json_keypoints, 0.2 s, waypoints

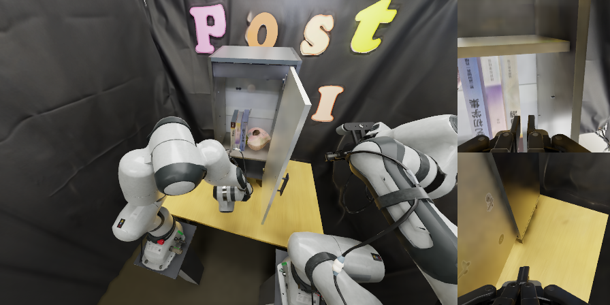R 334 -341 613, 53 27 -81, 38 -92 -5, 0. L 468 126 392, 96 24 17, -25 97 3, 12. Camera -192 -57 1061, 70 19 -69, 25 -97 0
{"right": {"points": [271.2, -372.7, 709.8, 330.6, -331.5, 613.5, 338.3, -350.0, 612.5]}, "left": {"points": [353.1, 97.6, 371.8, 464.1, 141.6, 392.3, 471.9, 110.6, 391.3]}}

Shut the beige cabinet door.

{"right": {"points": [258.2, -359.5, 726.6, 315.0, -299.8, 638.8, 326.5, -316.5, 637.2]}, "left": {"points": [298.3, 150.1, 360.5, 407.0, 198.8, 382.0, 416.1, 168.4, 381.6]}}
